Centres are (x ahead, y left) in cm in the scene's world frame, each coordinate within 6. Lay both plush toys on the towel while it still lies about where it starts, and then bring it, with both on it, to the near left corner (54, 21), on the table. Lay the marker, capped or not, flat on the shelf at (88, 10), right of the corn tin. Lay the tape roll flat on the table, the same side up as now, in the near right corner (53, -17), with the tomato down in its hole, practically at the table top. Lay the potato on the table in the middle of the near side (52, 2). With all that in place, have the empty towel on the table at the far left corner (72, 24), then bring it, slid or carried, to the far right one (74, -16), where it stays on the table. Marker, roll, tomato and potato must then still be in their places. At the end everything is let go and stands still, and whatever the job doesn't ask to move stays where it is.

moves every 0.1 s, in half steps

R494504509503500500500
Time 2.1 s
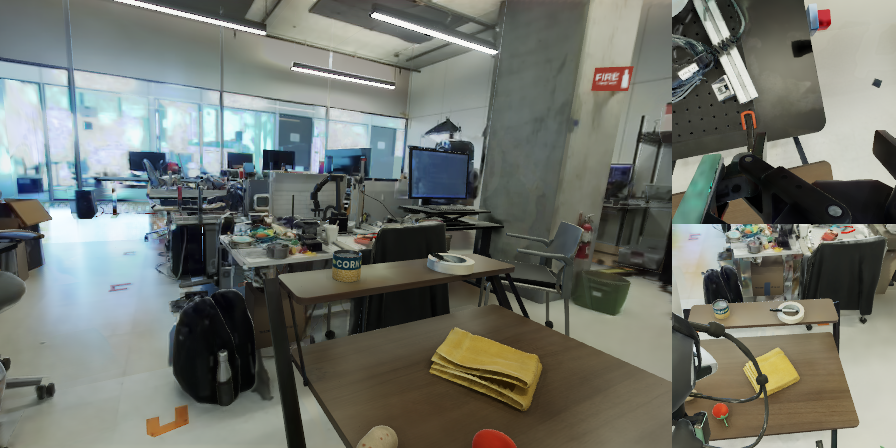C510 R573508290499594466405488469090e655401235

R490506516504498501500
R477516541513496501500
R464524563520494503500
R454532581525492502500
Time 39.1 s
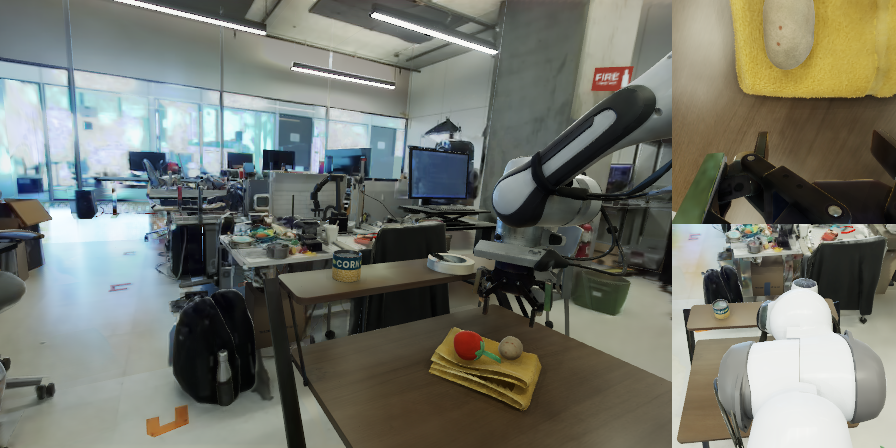C510 R596584419500600496422503562087e623460321

R488584524507500501500
R485578524507500501500
R479558519507500501500
R473540513507500501500
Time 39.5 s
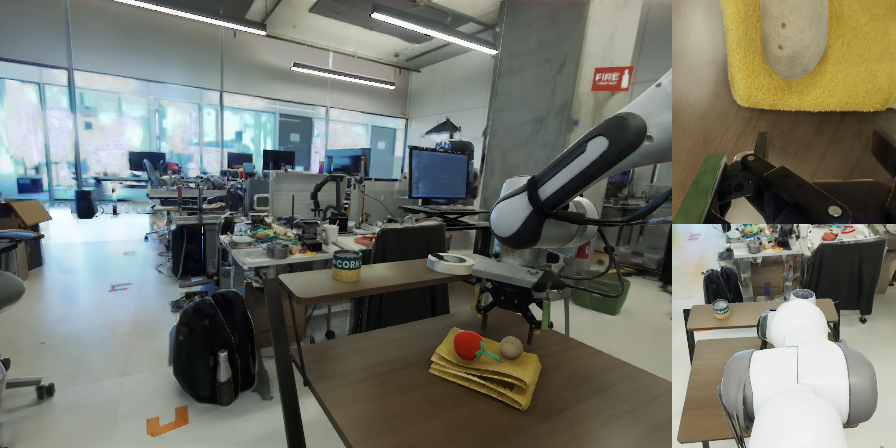C510 R596593419501600496422503562087e623465322

R470526507507500501500
R467518502507500501500
R469514498
R472514489
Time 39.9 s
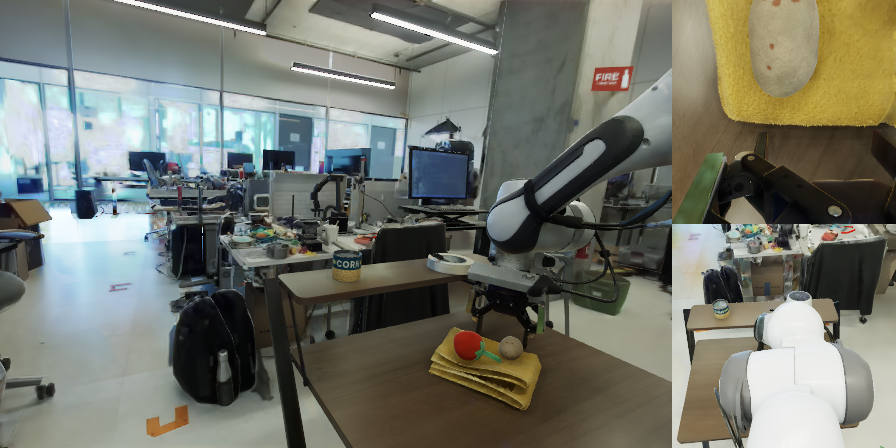C510 R592594418500600497421502561087e622466322

R474512483
R474510478
R471504466504504499500
R465500458503506500500
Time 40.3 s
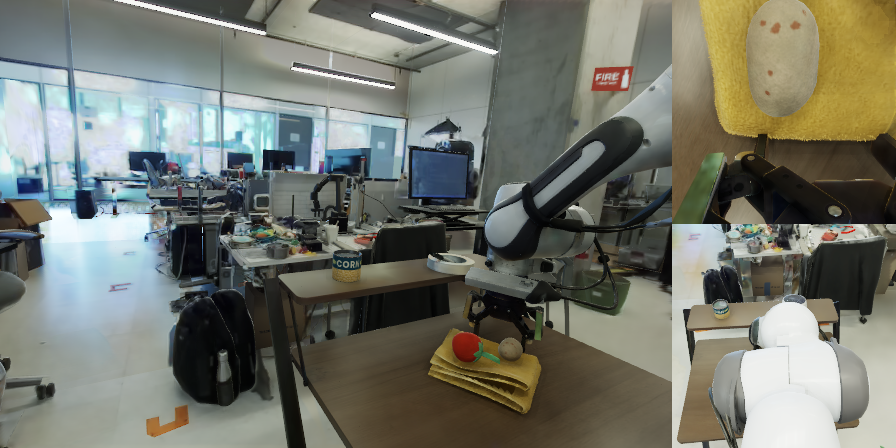C510 R589595414500600497420502560087e620464321

R460498444503506500500
R454498436504506499500
R451498424504506499500
R447498417504506499500
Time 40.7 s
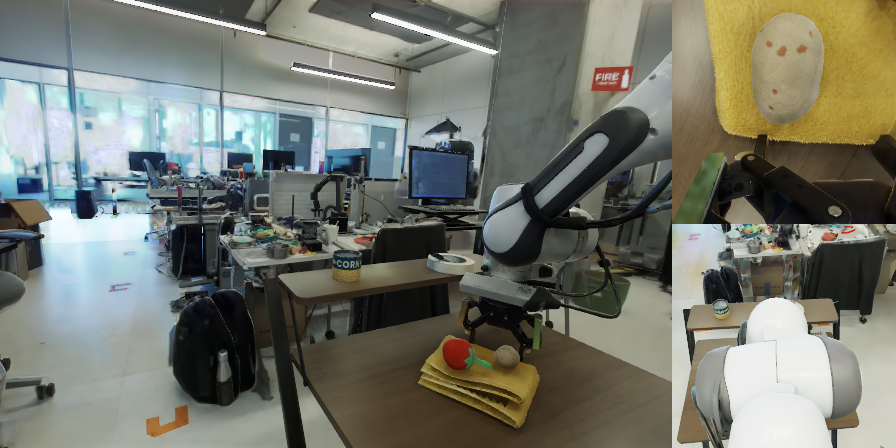C510 R583596405500600497420502560087e616459318

R457496430504506499500
R458496428504506499500
R458496428506508500500
R464496440506508500500
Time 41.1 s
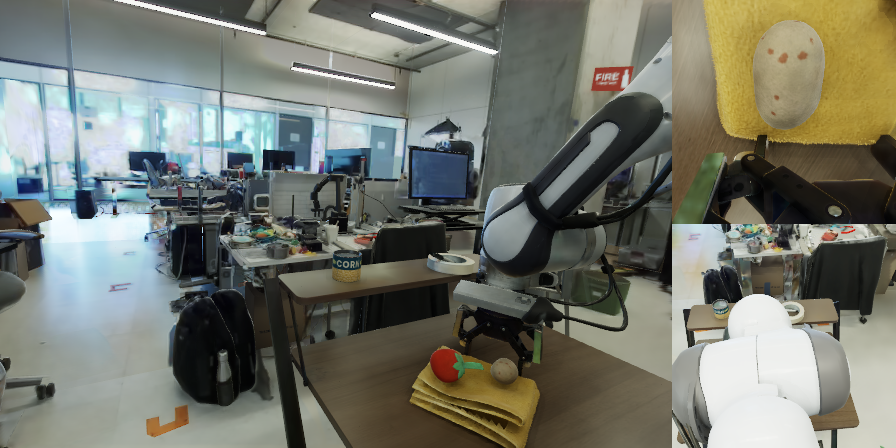C510 R576596394500600497420502560087e612454314

R461496434506508500500
R457496430506506500500
R461496440506506500500
R458496440506506500500
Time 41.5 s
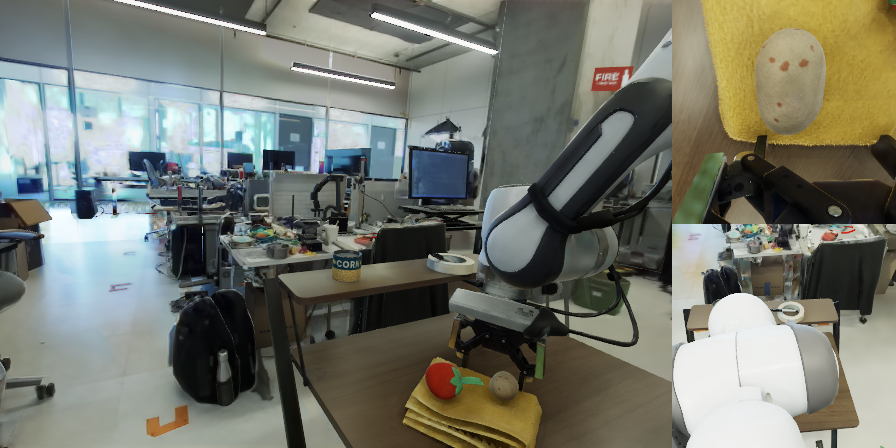C510 R572596384500600497420502560087e610450310

R461496445504506501500
R463496452504506501500
R467496459504506501500
R470496468506506500500
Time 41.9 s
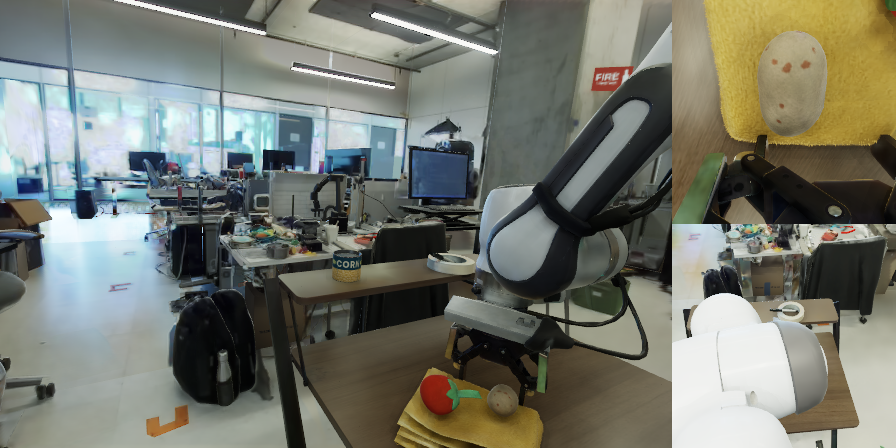C510 R567595375500600496420502560087e607446307

R474498475506508500500
R476498482506508500500
R480498489506506500500
R482498493506506500500
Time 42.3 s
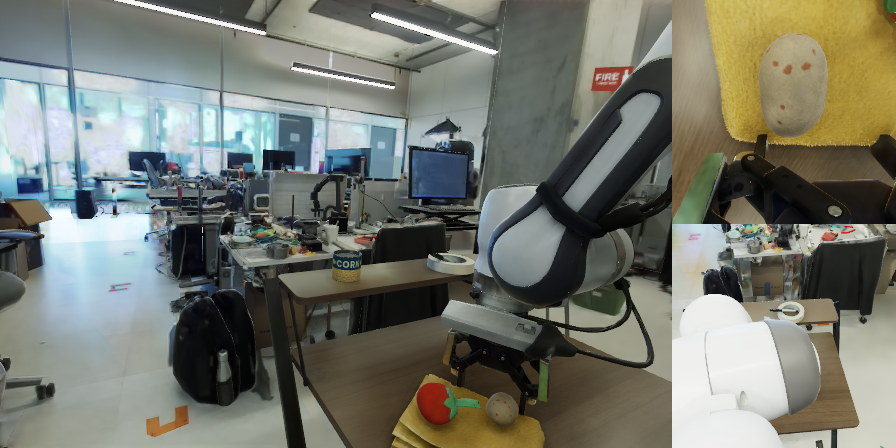C510 R564595370500600496420503560087e605445305

R483498495506506500500
R482500496507506501500
R480500495507506501500
R483500500507506501500
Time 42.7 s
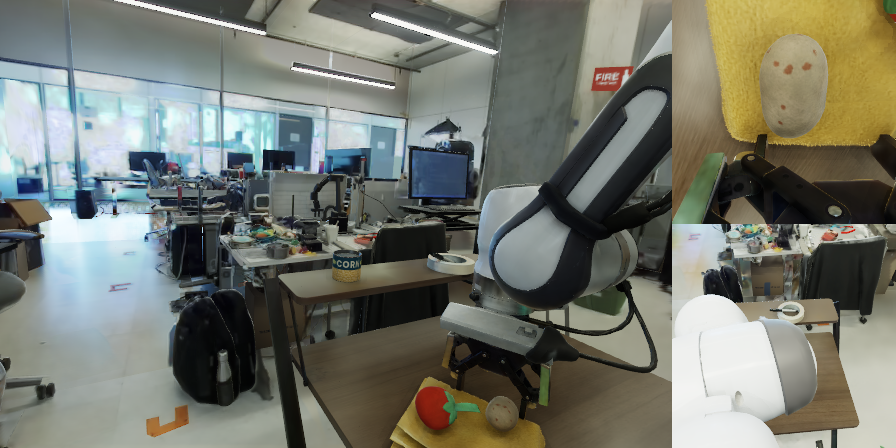C510 R563595368500600497420502560087e605444304

R486500503504506501500
R487498507504506501500
R487498510504506501500
R489498511506506500500
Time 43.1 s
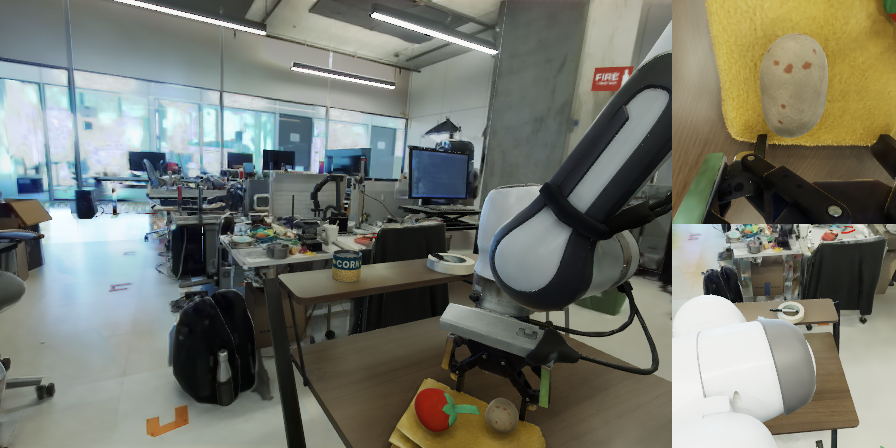C510 R563595368500600497420502560087e604444303

R489500511506506500500
R490500510506506500500
R492500509
R496502507
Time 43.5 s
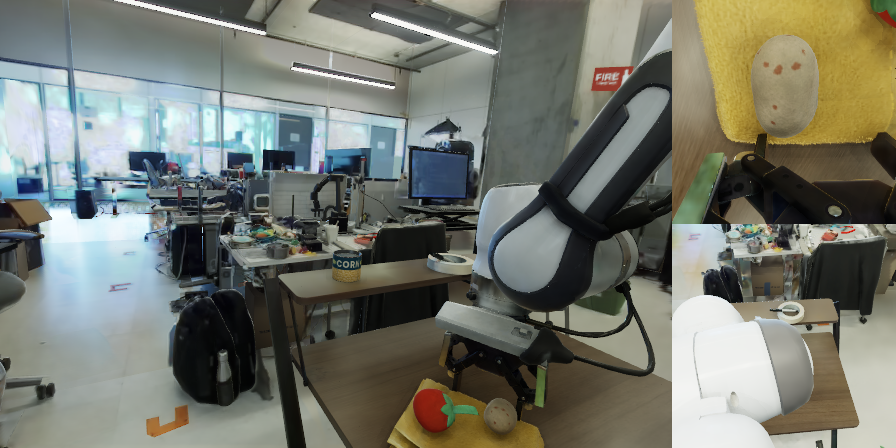C510 R561595368500600498422501562087e604444303

R500504506
R501504504
R501504504
R501504504
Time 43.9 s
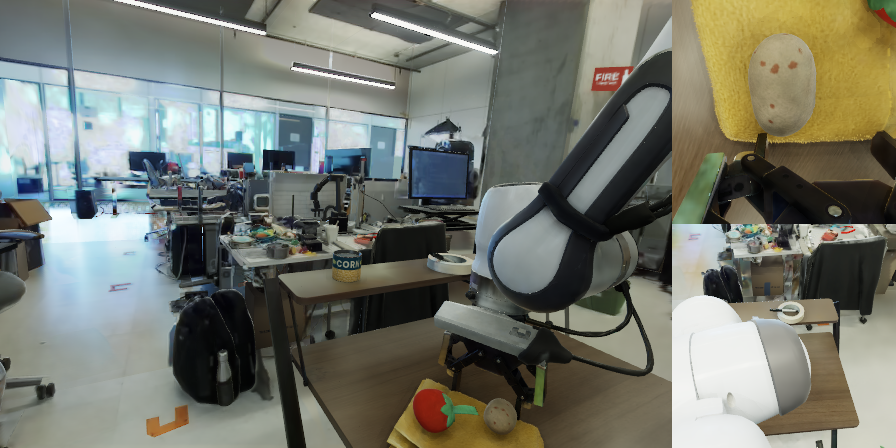C510 R562594368500600499422501563087e603444302

R500504503
R500504503
R499504501
R499504501
R499504501
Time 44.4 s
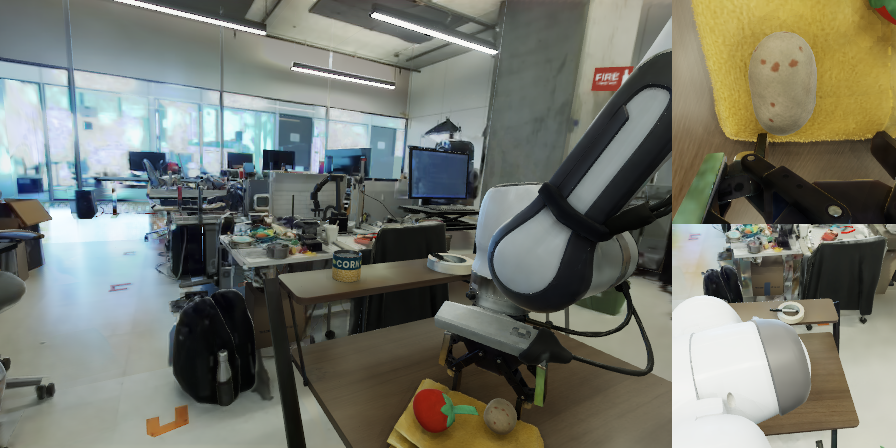C510 R562595369500600499422501563087e603444302

R499504501
hold
hold
hold
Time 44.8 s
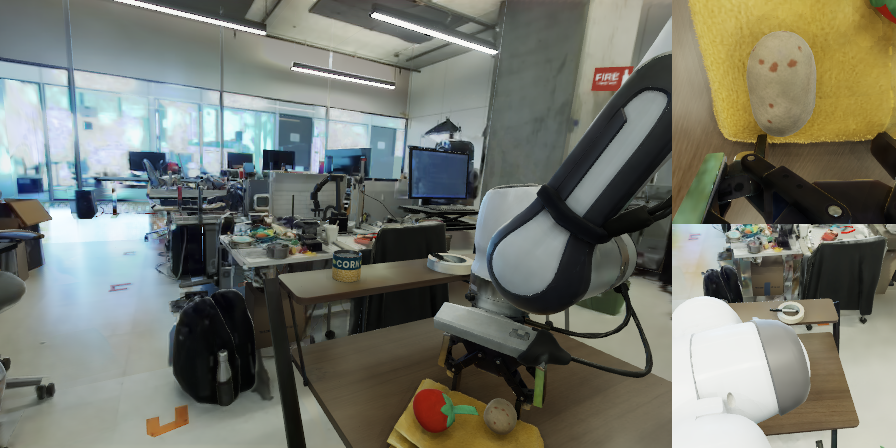C510 R562595369500600499422501563087e603445303

hold
hold
hold
hold
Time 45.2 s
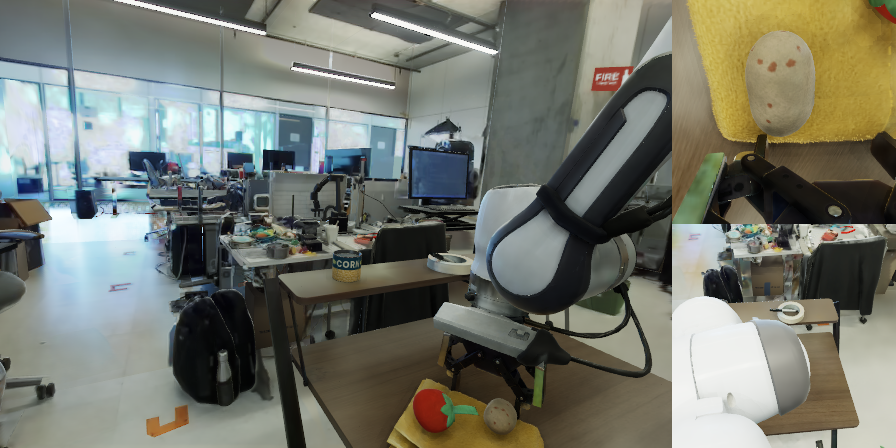C510 R561595369500600499422501563087e603445303

hold
hold
R504490504
R509482508
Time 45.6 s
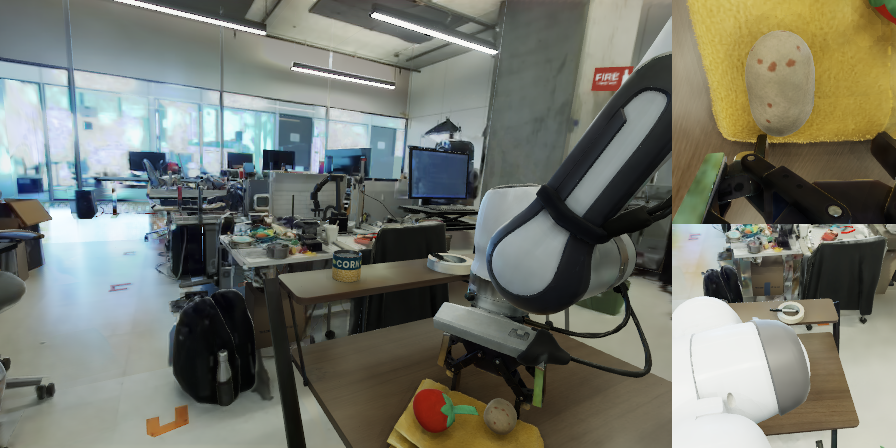C510 R561595369500600499422501563087e603445303

R514452517
R521422521
R523382525
R524352518
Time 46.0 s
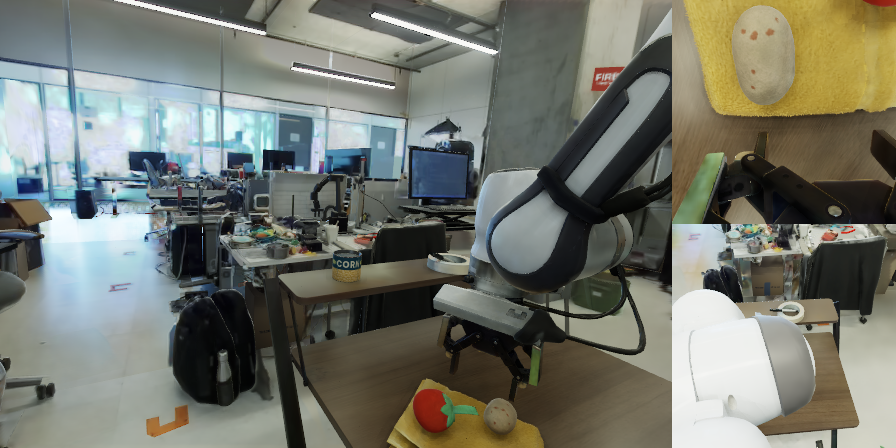C510 R562587374500600502423499563087e605441301

R524342532497502503500
R527346546499504507500
R531362563502506510500
R532378579503508511500
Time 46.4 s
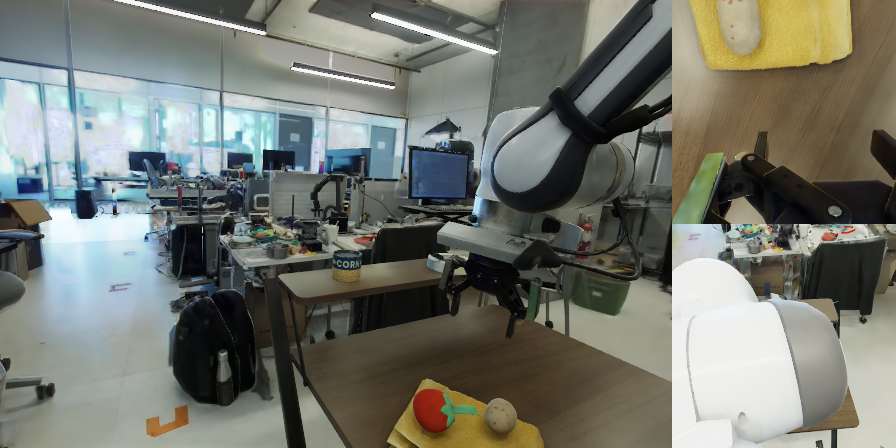C510 R563566385496600506425493566087e611431298

R528388589504510513500
R521394596504510513500
R515398599504510515500
R510400602506512517500
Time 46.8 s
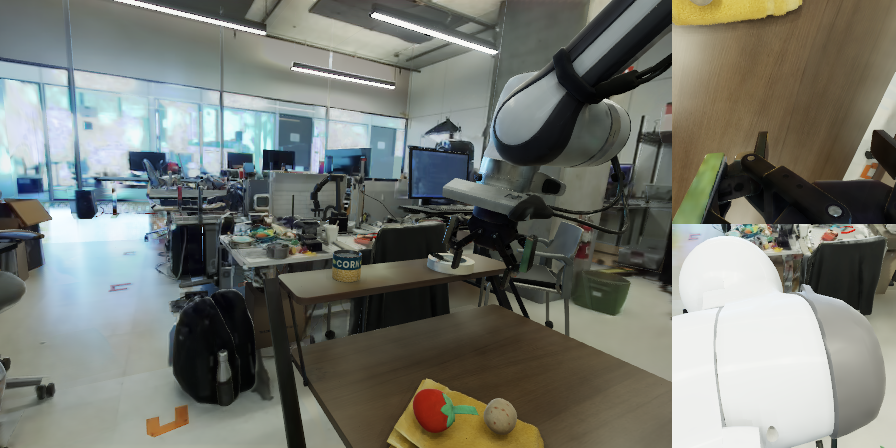C510 R567551401491599513430485570087e616429299

R508404606504512518500
R506408609504510518500
R503424603503508517485
R498442596502506516485
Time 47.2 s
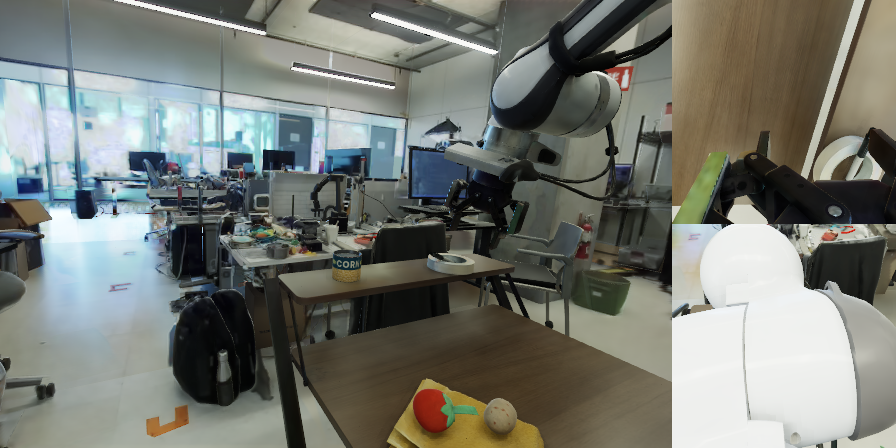C510 R569536417486597520436475573079e619430302

R495460585500504511488
R492478562499502510500
R491484552497502509491
R492488545496500510491
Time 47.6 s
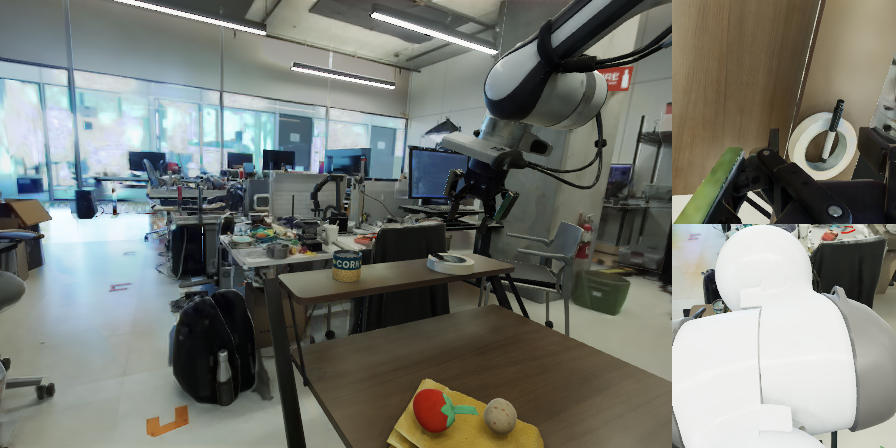C510 R569531428484596523439472574066e620434306

R492486543496500510494
R495486537496500510500
R493488530497500509500
R492492523496500507500
